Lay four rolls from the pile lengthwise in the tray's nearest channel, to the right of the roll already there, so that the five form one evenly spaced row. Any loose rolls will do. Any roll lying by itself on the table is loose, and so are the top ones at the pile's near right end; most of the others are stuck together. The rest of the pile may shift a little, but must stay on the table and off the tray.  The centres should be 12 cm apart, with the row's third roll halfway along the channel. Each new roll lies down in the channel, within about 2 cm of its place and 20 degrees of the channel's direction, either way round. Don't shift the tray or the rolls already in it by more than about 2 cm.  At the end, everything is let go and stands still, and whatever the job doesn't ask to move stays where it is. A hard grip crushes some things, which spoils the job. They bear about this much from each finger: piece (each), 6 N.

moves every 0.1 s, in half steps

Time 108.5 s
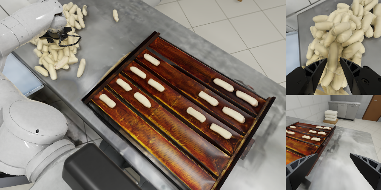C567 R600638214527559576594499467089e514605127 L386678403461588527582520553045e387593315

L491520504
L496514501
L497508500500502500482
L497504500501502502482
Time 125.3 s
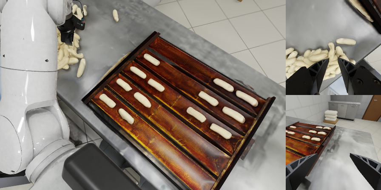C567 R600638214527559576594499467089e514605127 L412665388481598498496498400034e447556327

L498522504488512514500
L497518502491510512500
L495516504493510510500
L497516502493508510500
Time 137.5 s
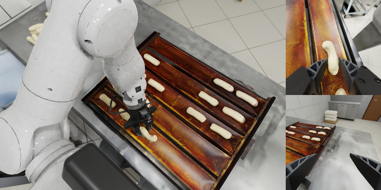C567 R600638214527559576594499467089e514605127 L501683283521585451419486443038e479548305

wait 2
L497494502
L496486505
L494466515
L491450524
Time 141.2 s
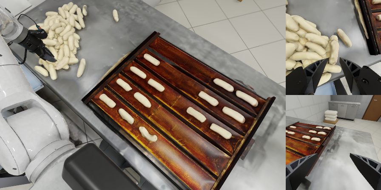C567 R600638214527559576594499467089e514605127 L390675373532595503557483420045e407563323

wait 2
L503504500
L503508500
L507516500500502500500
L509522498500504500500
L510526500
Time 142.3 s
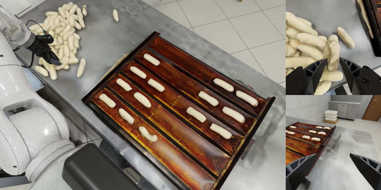C567 R600638214527559576594499467089e514605127 L393684373533594502555483418045e406567324

L507526500
L506520501
L504512499
L503506500500500503486
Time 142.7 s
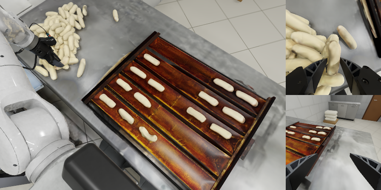C567 R600638214527559576594499467089e514605127 L394687373532595502555483419042e405569325

L502504499498500501486
L501500502500502500491
hold
hold
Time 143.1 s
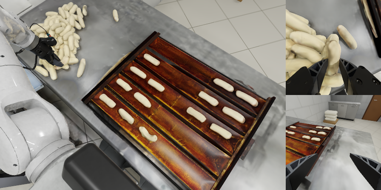C567 R600638214527559576594499467089e514605127 L394687373532595502555483418033e406569325

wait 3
L498490501
L496480501
L503456498
L512438496
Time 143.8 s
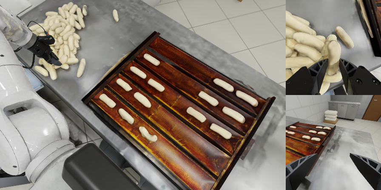C567 R600638214527559576594499467089e514605127 L394682372532595501555482418033e408565324

L543428490
L568426484
L586426478
L590428477
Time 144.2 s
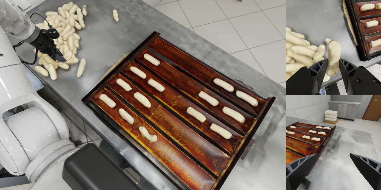C567 R600638214527559576594499467089e514605127 L408669367532595501555482419033e417550320

L592428475
L592428475
L590430477
L587434476
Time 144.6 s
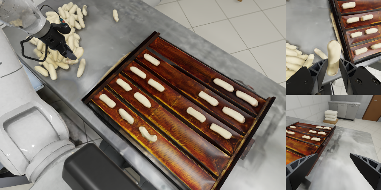C567 R600638214527559576594499467089e514605127 L425656361532595501555482419033e428537311

L564450484
L543466490
L519482495
L507492500
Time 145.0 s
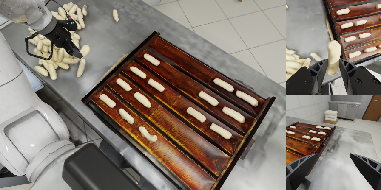C567 R600638214527559576594499467089e514605127 L433650360532595501555483418033e433533306

hold
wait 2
L507498502e503498498
L521500504503502500500e506498498
L540502507504508502500e513498498
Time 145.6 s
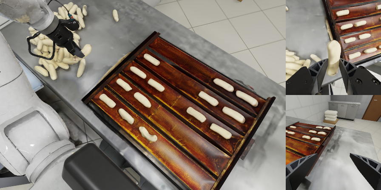C567 R600638214527559576594499467089e514605127 L435650360532595502554484417033e434532305

L560504510504512502500e519498498
L580506512507514502500e524498499
L598508506508518504500e530496497
L613510497508522504500e536496495
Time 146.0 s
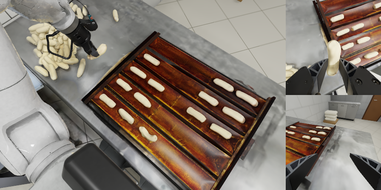C567 R600638214527559576594499467089e514605127 L452651362530595504545489411033e439531304

L624512488508524504500e539498495
L633516474506526505500e542498493
L639518458508530507500e546498491
L642522440508534507500e549500488
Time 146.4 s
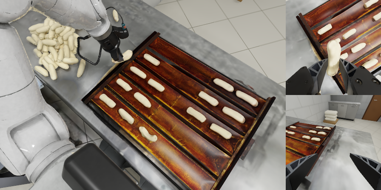C567 R600638214527559576594499467089e514605127 L479654357527596504528497404033e447531303

L642524422508536507500e552500486
L634526406509536508500e554502484
L624528388509538508500e552504483
L614530373507540510500e552506483
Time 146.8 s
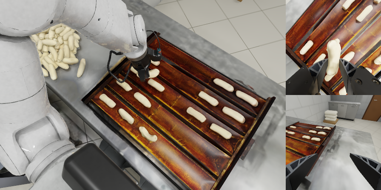C567 R600638214527559576594499467089e514605127 L506659338522597505503504400033e457531299

L599530362507540510500e551508481
L584530353506542508500e550508480
L566528349506542508500e547510479
L549526350505540506500e544510479
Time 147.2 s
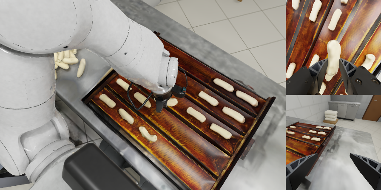C567 R600638214527559576594499467089e514605127 L522664309518598505475510404033e467533295

L536522352505540506500e540510480
L522518360506538505500e537510479
L512514368504536502500e533510480
L501510379504534502500e530510483
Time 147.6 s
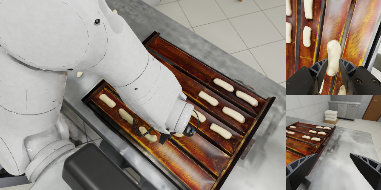C567 R600638214527559576594499467089e514605127 L526667282517598505451513414033e474535291

L496506395504530502500e526510485
L492504410501526502500e522508486
L491504429501520502500e517508490
L493502448500514500500e512506493
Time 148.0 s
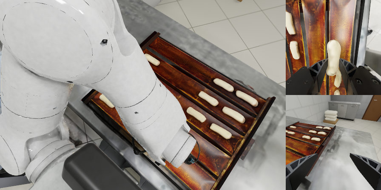C567 R600638214527559576594499467089e514605127 L525668266517598504437514424033e478536289

L496502468500510500500e508504497
L498502487e503502498
L499500496
hold
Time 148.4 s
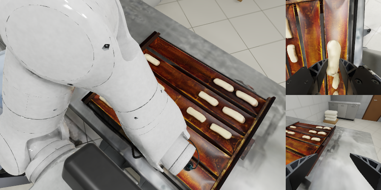C567 R600638214527559576594499467089e514605127 L525668263517599504435514426033e479537288

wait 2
L500504500
L500508500
L500518500
L500524503
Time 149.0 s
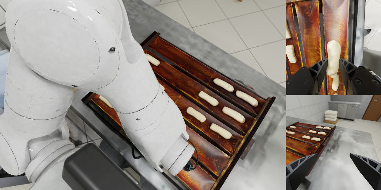C567 R600638214527559576594499467089e514605127 L525670263517598504435514426033e480538288

L498528501e520524520
L498528501e521528524
L498528497
L500528500
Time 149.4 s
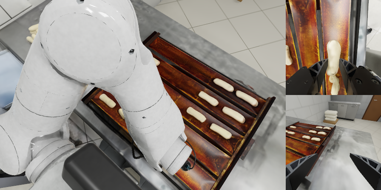C567 R600638214527559576594499467089e514605127 L525675263517598504435514426033e484542291

L500528500
L500528500e519530521
L500520500e513528528
L498514497
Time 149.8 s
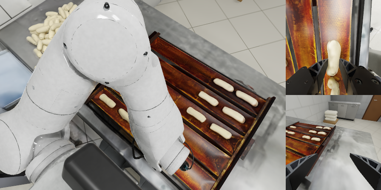C567 R600638214527559576594499467089e514605127 L524680263517599504434514426033e487547293

L500508500499498498512
L501504502500498500512
L498502501500500500508
hold
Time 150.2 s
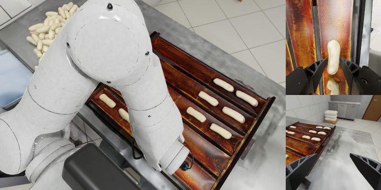C567 R600638214527559576594499467089e514605127 L525680263517598504435514426044e487547294

hold
hold
L498490501
L498480501
L493456508e463476521
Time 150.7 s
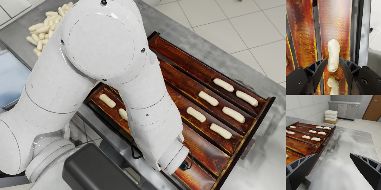C567 R600638214527559576594499467089e514605127 L524678264517598504435514426044e484545295

L486440515e444464525
L476430538
L465428559
L457428575
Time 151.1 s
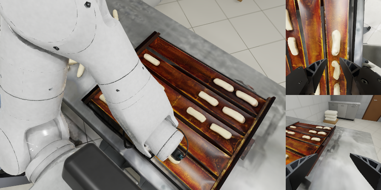C567 R600638214527559576594499467089e514605127 L517665272516599503434514426044e468538301

L455430579
L453430581
L453430581
L455432577
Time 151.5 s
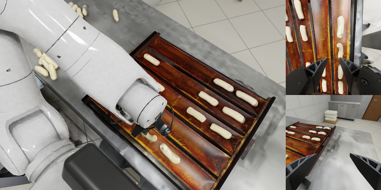C567 R600638214527559576594499467089e514605127 L506652288516599504434513426044e441533307

L457434575
L470450556
L482466536e445494474
L493482518e480488477
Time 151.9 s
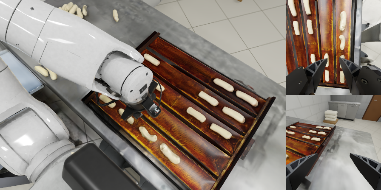C567 R600638214527559576594499467089e514605127 L500643298517598503435514426044e424534305

L498492511
hold
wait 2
L500500503500498500500e502498499
L500500510497492500500e499500498
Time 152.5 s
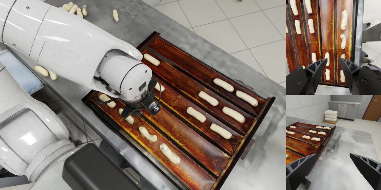C567 R600638214527559576594499467089e514605127 L500643299517598503436514425044e423533304

L503498520495484496500e493500498
L505496534495476494500e486502498
L505496546493470490500e480504497
L502496559492464489500e475506497
